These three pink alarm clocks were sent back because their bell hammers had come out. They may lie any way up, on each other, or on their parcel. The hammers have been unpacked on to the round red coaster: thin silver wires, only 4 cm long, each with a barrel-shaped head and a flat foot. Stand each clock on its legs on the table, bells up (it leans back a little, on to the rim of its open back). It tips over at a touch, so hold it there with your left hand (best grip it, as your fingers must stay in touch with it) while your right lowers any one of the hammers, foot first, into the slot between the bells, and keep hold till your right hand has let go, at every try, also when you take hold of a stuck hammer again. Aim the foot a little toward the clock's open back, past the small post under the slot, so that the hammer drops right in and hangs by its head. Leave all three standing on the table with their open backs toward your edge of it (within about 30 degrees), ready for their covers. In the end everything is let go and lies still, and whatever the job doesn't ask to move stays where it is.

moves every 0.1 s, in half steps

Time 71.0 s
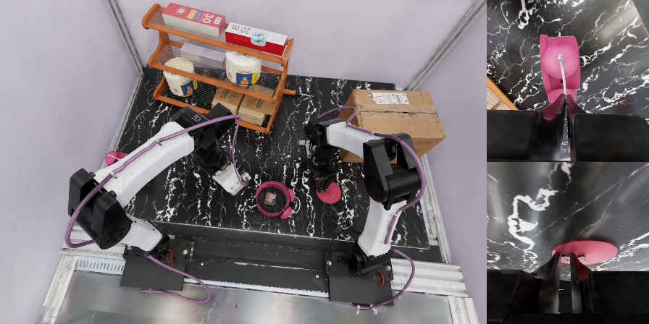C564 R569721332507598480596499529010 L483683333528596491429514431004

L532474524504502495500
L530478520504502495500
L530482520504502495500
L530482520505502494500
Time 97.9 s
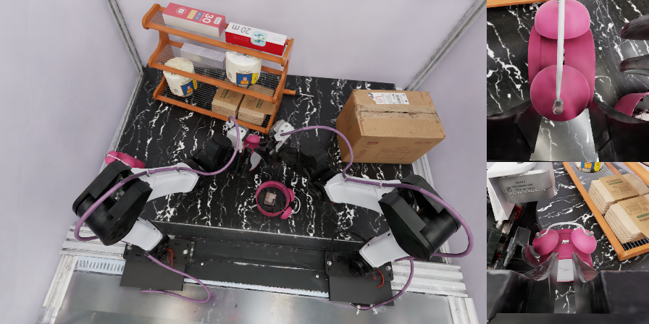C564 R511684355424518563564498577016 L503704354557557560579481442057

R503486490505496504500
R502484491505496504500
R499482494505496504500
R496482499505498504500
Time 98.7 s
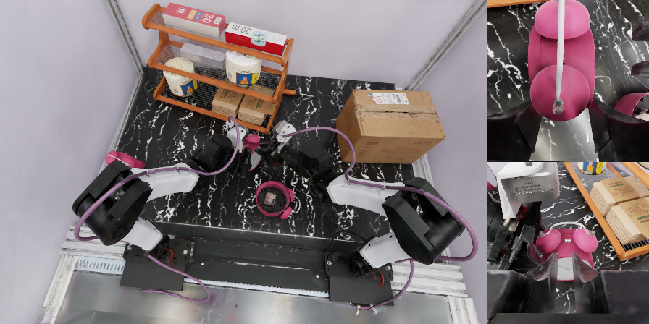C564 R512682354423516562562498578016 L503704354557557560579481442057

R499496502
hold
hold
hold
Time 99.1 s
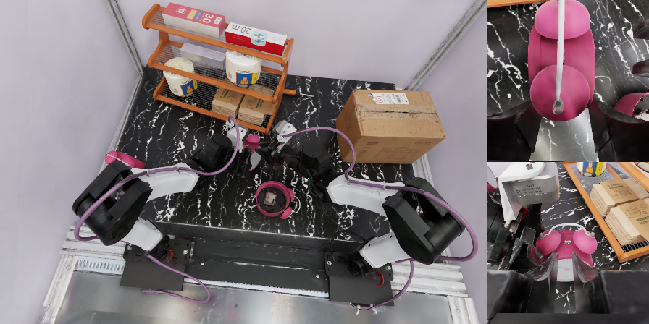C564 R512682354423515562562497578016 L503704354557557560579481442057

hold
hold
R499500502500500500512 L499484502
R499500502500500500512 L498468503502498501490
R500500500500500500509 L485452509500490500490
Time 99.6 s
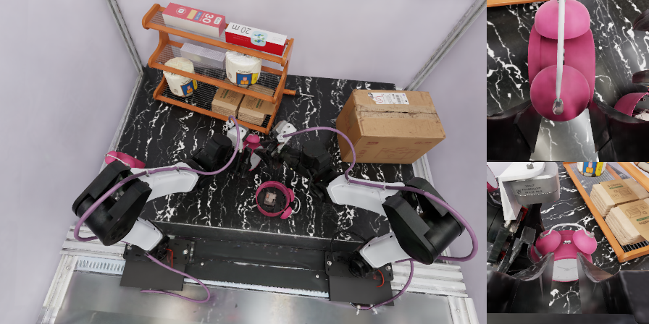C564 R512682354423515562562497578027 L502704354556558559580481443057

L472436516502484501490
R516494489497500498500 L456438531504470498490
R533488477495500496500 L445440548508460493490
R552498469485502486500 L434442566511450489490
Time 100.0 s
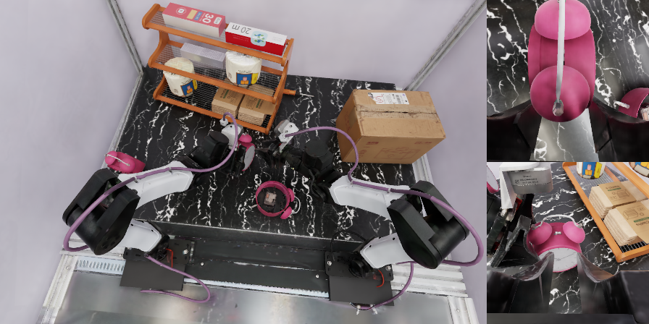C564 R514679353423514563563497578028 L495703354547564561586483452057

R564516466474504478500 L427444575514444488490
R566550467462504468500 L423446577516440489490
R564576469451504459500 L423444577519440489490
R562582469447504457500 L423444577519440489490
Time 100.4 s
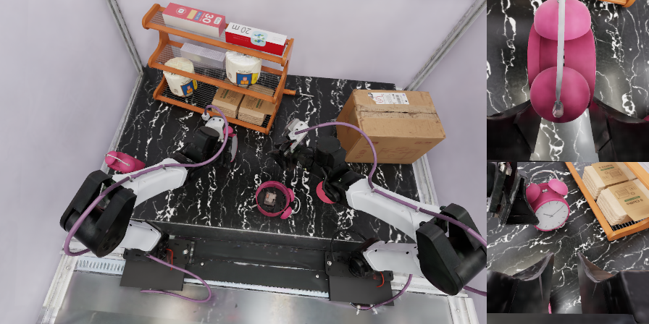C564 R523680350428530563565499576028 L482703361529565571596484475057

R560570471449504455500 L420444577519440489490
R563560468450504457500 L419444579520438490490
R567558466450506457500 L418444580520438490490
R570558465450506457500 L419444582522438491490
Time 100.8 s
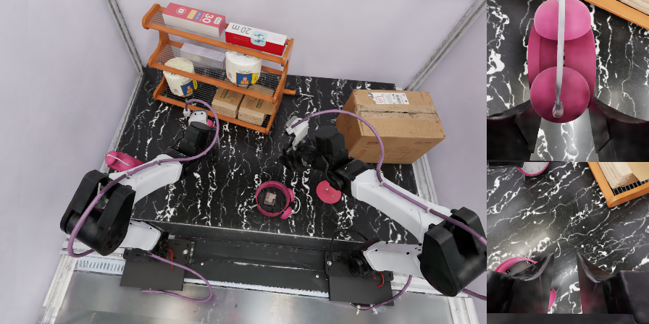C564 R531686348437553556567502574028 L469703367508565576599486502057

R572560465450508457500 L421444586522438491490
R575566465449508455500 L420446585523438493490
R578572464447508454500 L418446583523438493490
R579572460445508453500 L415446581525438494490
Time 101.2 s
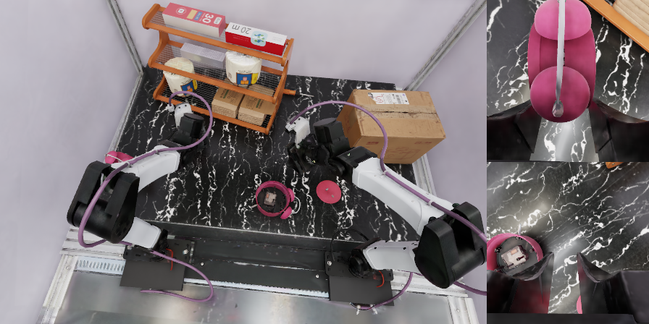C564 R539692346450573546570503571028 L457703374487565575595487527057

R579564460447508454500 L412446581525436494490
R579558460447508454500 L410446580524436496490
R580556458447508454500 L410448580524436496490
R581554457447508454500 L407448578524436498490
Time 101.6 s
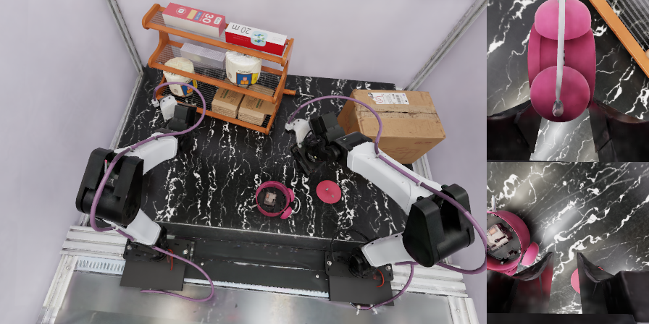C564 R547698344464587534573504568028 L446703381470564570586487549057

R582552452447508454500 L407448575523436500490
R582548452447508454500 L404448572524436501490
R582544452447508454500 L403448569523434503490
R582542452449508455500 L404450565523436503490
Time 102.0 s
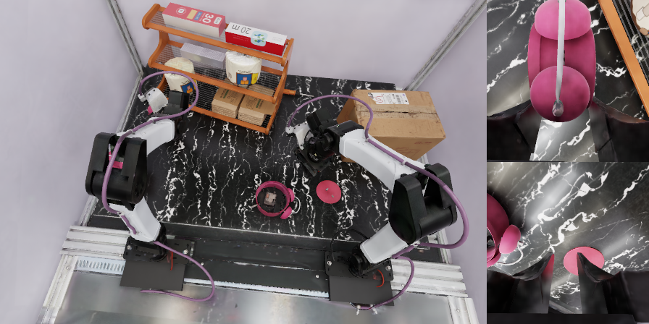C564 R557705342483598515577504564028 L432703390450564558568487572057

R578536451450506457500 L412450558522442504490
R565526454460506464500 L429450546522452504490
R559520457462504468500 L438454538521458506490
R553518460465504470500 L446456534519464507490
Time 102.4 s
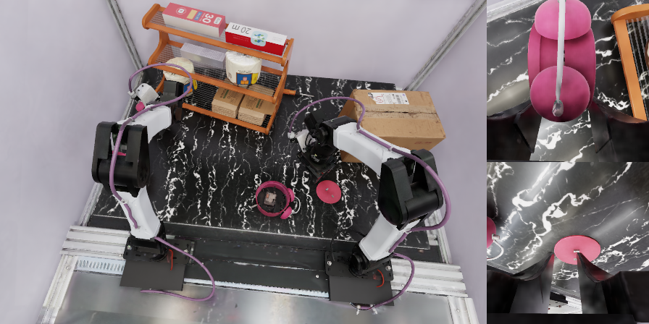C564 R564710339497600501579502561028 L424703394441564549554487583057

R551516463466504472500 L448458535521466509490
R545514464468502476500 L454460530520472510490
R538512464473502479500 L459464524518476509490
R533510467476502482500 L464468520515480509490
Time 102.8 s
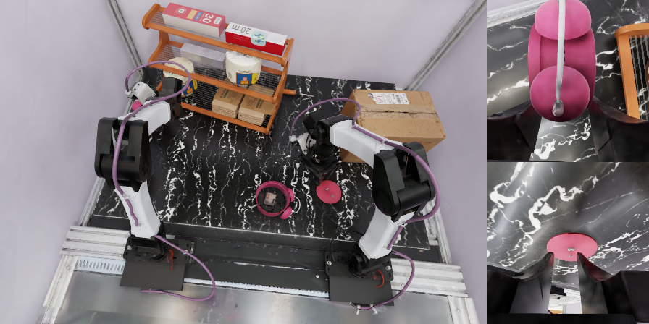C564 R568713338504600494580500560028 L421703396437563545547485587057

R530510470478502483500 L466472522515480509490
R532512469475502483500 L466476522515482509490
R532514469475502483500 L467480520514482508490
R529510469477502484500 L469480517514484508490
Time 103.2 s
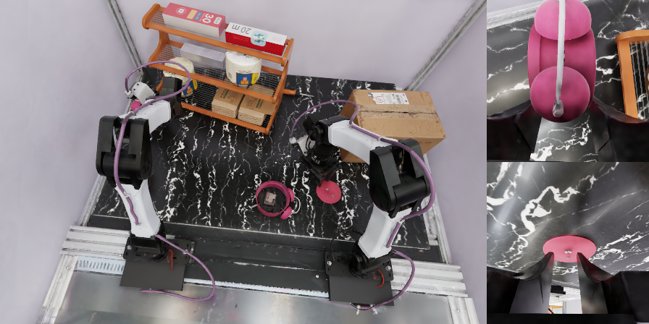C564 R569715338506599491580500560028 L420703397435562544545485588057

R525504471480502487500 L469480517512486507490
R521498473481502488500 L472478514512486507490
R521496473483502489500 L473478515512488507490
R521496473483502489500 L475478513512488507490
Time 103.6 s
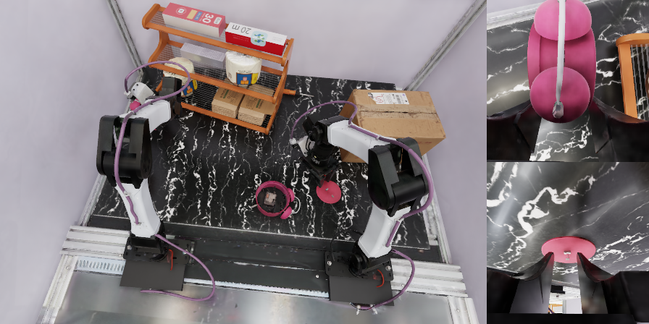C564 R570716338508599490580500559028 L419704397434562543543484589057

R519496472481500488500 L475478513511488506490
R518496473483500489500 L477476513511490506490
R514496475486500492500 L483476512511492506490
R509494479491500495500 L493478509508496506490
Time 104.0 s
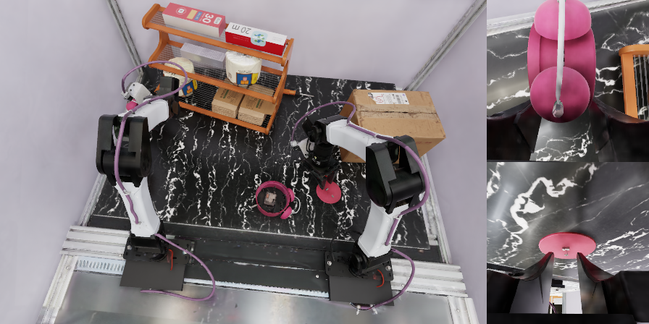C564 R572716336511598485581500559028 L416704398432560541540484590057

R505494486494500498500 L500478510508498503490
R502498494 L504480511508500503490
R500498497 L503484510507500500490
L502488507
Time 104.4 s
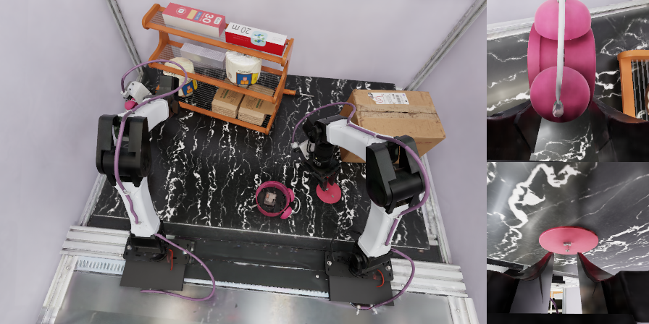C564 R572716334513598482580500559028 L415703398430559541539483591057

L502490507
L502490507
L502490504
L502492504
